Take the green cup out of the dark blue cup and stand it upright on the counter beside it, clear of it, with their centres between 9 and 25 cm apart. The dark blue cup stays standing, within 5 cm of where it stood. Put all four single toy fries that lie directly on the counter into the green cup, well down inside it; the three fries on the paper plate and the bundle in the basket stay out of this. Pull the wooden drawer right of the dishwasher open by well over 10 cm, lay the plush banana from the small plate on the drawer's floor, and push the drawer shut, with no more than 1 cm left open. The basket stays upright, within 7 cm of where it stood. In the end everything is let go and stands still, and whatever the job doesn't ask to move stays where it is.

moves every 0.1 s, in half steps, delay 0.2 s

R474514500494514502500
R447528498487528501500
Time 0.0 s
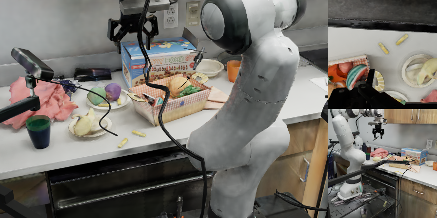C529 R476623554499600500408499460088e543560454

R447526498487526501500
R430530502483532504500
R418528505480538506500
R431518506484530505500
R424520508483534506500
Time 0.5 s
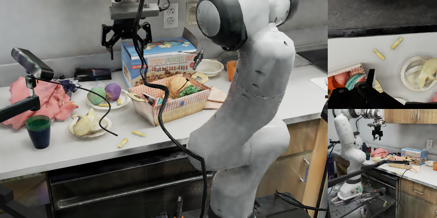C529 R468630552498600493403496476088e540560459

R417524508482538505500
R432516505484532505500
R423520506484534505500
R416524506483538506500
R431516506484530505500
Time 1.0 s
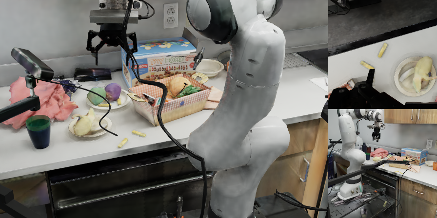C529 R457636552494598484400494497088e536560468

R423522506483534506500
R413524505480538506500
R428518506484532505500
R421522506484534505500
R413524505482538505500
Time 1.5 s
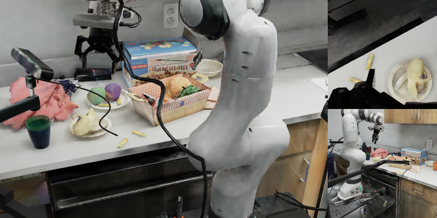C529 R445642552488596476402492519088e532562476

R428516503484532505500
R421522503482534505500
R415526504480540506500
R429518505484532505500
R422522504484534505500
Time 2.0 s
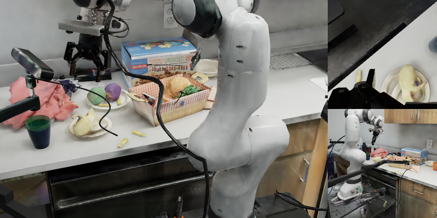C529 R433648552480593469409494542088e527565484

R415526504482538505500
R428518503484532505500
R424524503482534505500
R418530505480540506500
R431520504484532505500
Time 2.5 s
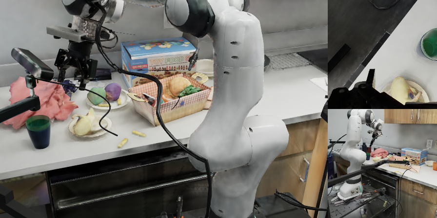C529 R423654552473590466418497558088e524567490

R427528504488520503500
R421532503492512503500
R412536504495510503500
R427530504495508503500
R433528507497506502500
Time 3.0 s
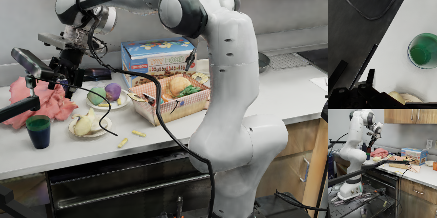C529 R411661552467587465426500568088e520571495

R442524509
R445522511
R452520510
R459516510
R464514511
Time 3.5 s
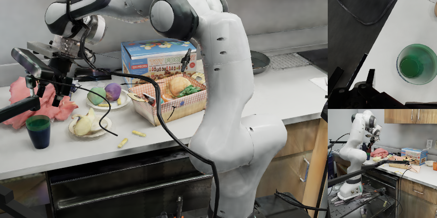C529 R402667551465586463428500569088e515576500

R469510510
R471510511
R473508510
R473508510
R476508511
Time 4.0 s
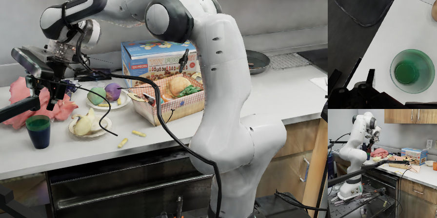C529 R398670551465586463428500569088e512578502

R480504510
R485500510
R488498510
R489496509
R490498506
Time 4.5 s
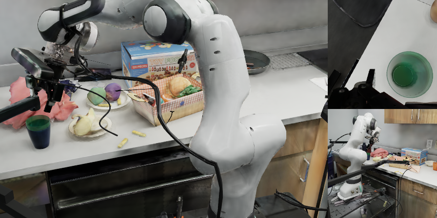C529 R396671552465586463428500569088e510580503

R493500504
hold
hold
hold
hold
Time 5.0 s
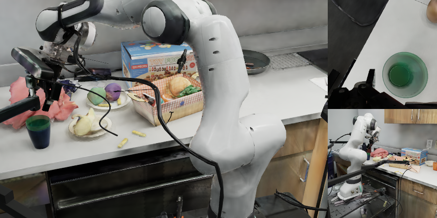C529 R395671553465587464428500570088e510581504

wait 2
R500522500
R499540498
R497548499
R499552498
R501548497
R502540496
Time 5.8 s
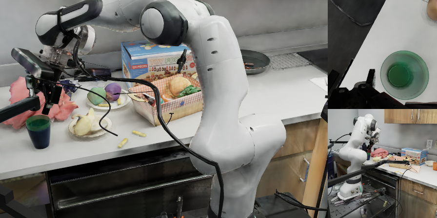C529 R394676553465587464429501570088e508582505

R504530495
R505524497
R507522496
R507522496
R507520496503494501500
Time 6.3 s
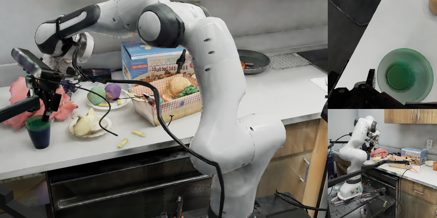C529 R393682553465586464430501571088e507585507

R508520495503494501500
R507520496
R508514497
R508510497
R508508497
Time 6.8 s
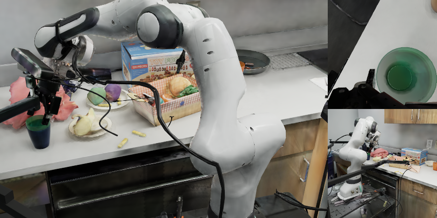C529 R393684553466587463429502571088e506586507

R508506497
R508506497
R508504497
R508502497
R505500497
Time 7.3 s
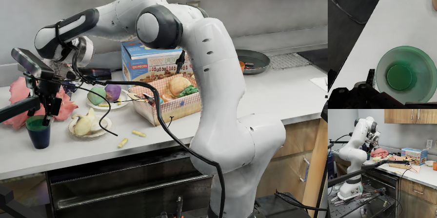C529 R393686553466587464428501569088e506586508

R505496497
R502494496
R502494496
R502494496
R503494498
R502496499
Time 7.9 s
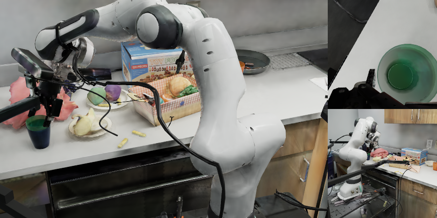C529 R394686553466587464427500569088e506585507

hold
hold
hold
hold
R497500499498502501471
R497500499498500501471
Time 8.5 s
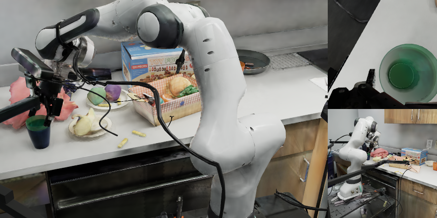C529 R394685553466587464428500569087e507585507

R500500500500500500475
R500500500500500500482
R500500500500500500482
R500500500500500500482
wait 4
R500484500
R500468500499502503490
R500430500
R502398499
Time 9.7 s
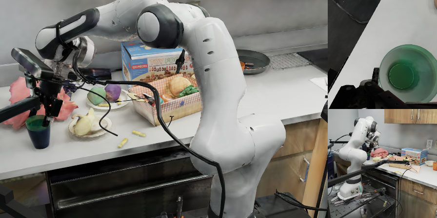C529 R394684553465587464428500569078e507584506

R517378494
R532368491
R560402486495502496490
R583442481495502496490
R601476476495502496490
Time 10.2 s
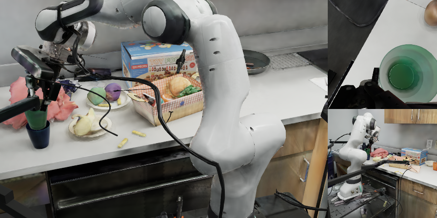C529 R396665552463586465428497569078e512578501

R582496476495502496490
R581516474
R582530472
R586542471
R568532480
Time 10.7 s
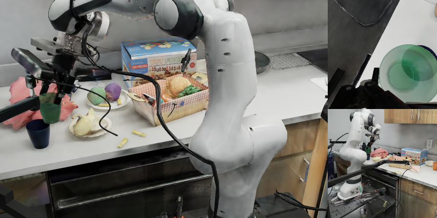C529 R411665548464586464429500570078e519571494

R560542483
R554552484
R551562484
R539548487
R528544492
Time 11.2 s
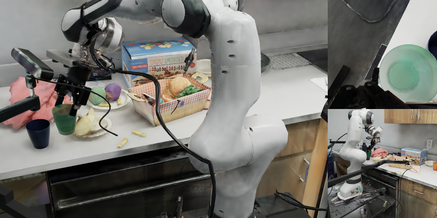C529 R421674546465586464429501570078e522568491

R518538495
R512536497
R508528497
R502526499
R497524502
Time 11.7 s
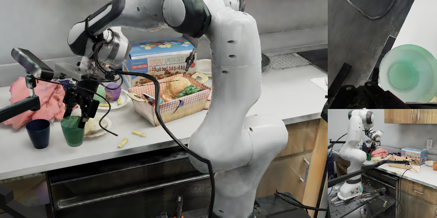C529 R426682544465587464429501571078e523568491

R495522503
R492520505
R492522505
R489522505
R489520505
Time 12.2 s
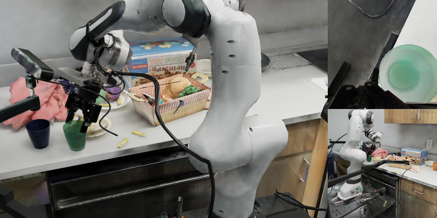C529 R427686544465587465429500571078e522569492

R489518505
R489516505
R488512503
R488508503
R488506503
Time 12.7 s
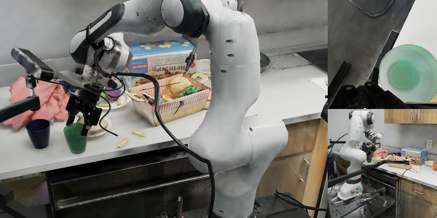C529 R427688544465587465429500571078e522569493

R488504503
R488504503
R488502503
R490500504
R493500504
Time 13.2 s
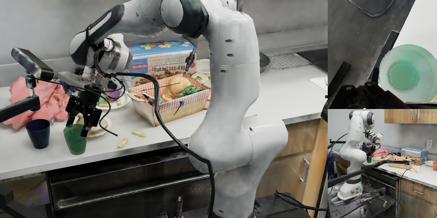C529 R426689544465587464429500570078e522570493

R496500505
hold
hold
hold
hold
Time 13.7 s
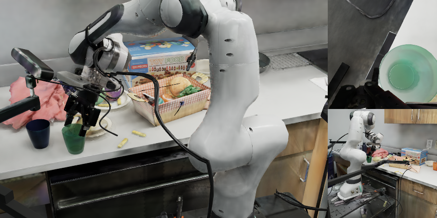C529 R425689545464586464429500570078e521570494

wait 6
R503502498500498500514
R503502498500498500511
R503502498500498500511
hold
hold
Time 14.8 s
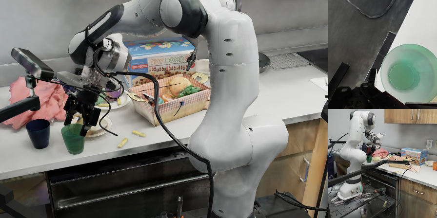C529 R425689544464586464428500570088e521570494

R502494499
R500494500
R500494500
R500494500
R500494500
R500494500
R503466501
R504436500
R519430504507498493500
R535436506517496486500
R553462509527492478500
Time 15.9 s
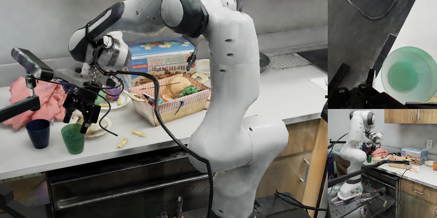C529 R425683545464586463427499568088e523569492

R565484509533490474500
R574502505538490471500
R576512504540490470500
R574516505544490472500
R571520507545488474500
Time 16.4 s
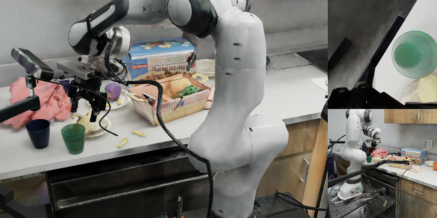C529 R436678548481596478421498561088e526565484

R571524507545488474500
R568526506544486477500
R565528506544486477500
R561530506543486478500
R540522500532490487500
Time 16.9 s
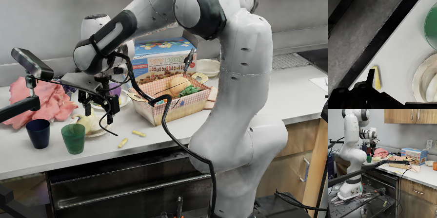C529 R449682551501600503414499551088e529563477

R533522496529490489500
R528520496527490490500
R527520497527492490500
R516516492522494493500
R511512491518494495500
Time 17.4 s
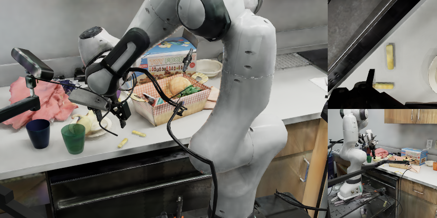C529 R459687553513597522411502545088e530562474

R506510491518494498500
R507510493516494499500
R506512491515492498500
R508512490513492499500
R505512490513492499500
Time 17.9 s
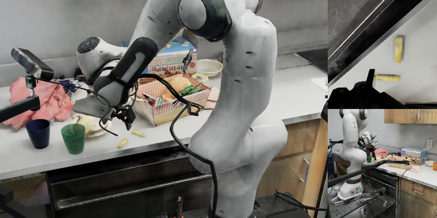C529 R462689554517594531409503542088e530562473

R500508488510494501500
R494506487507496503500
R491502487506498506500
R490502488504498507500
R490502488504498507500
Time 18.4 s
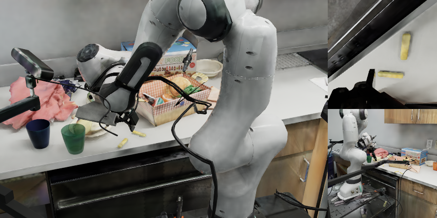C529 R464690554520592535409504540088e530562473

R490502488503498505500
R492502488
R495502492
R497500495
hold
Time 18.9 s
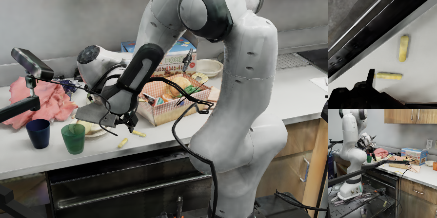C529 R463690553518591537408502540088e530561472

hold
hold
hold
hold
R501524502500500500460
R501540502500498500460
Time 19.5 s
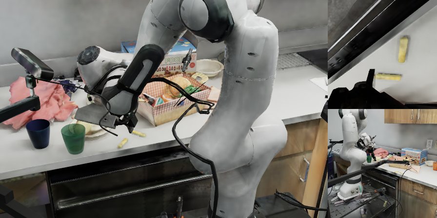C529 R463690553517591537408501540087e530561472

R498546501498500501460
R497554502496500500460
R496552505496500500463
R494548506497500499473
R495536508498500501483
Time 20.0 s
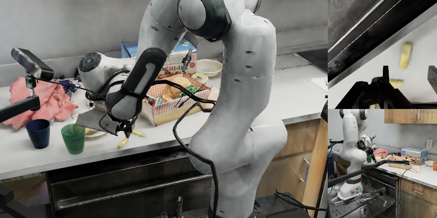C529 R464696552517591538408501539040e529562475

R494532509498502501492
R494528509
R494528509
R494528509
R494528509
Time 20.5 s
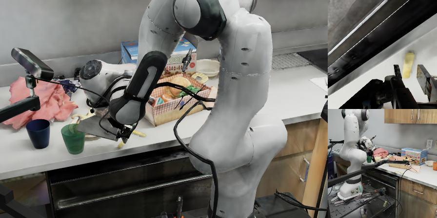C529 R464700552517591538408501539027e528563478

R492526510
R492524510
R492520510
R490516511
R490512511
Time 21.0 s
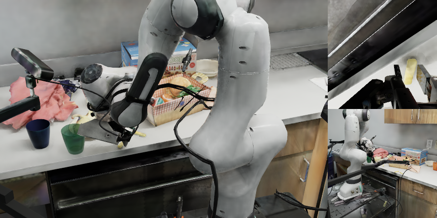C529 R464703551517591538408501539027e527564480

R490510511
R490510511
R490510511
R490510511
R492508510
R494506506
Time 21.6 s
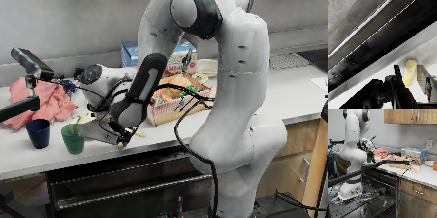C529 R463703552517591538408501539027e526564481

R498502504
hold
hold
R504496500
R504498500
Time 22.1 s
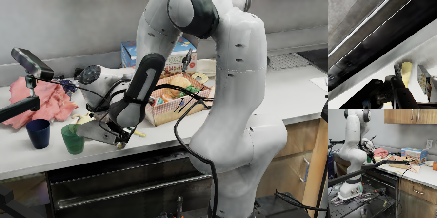C529 R462704553517591537408501539027e525565483

R504498500
R504498500
R503498498
R503498498
R503498498
R503498498500498500472
R503498498500498500472
R503498498500498500476
R502498496500500500486
R502498496500500500488
R502498496500500500488
